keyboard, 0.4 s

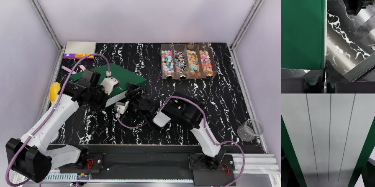R -93 853 521, -73 1 68, 29 -90 33, 86. L -184 783 396, 32 88 34, 74 0 -68, 2. Camera 949, -1 86 51, 100 2 0

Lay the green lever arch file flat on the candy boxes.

R> a1 r3 w1 x52 L> x2
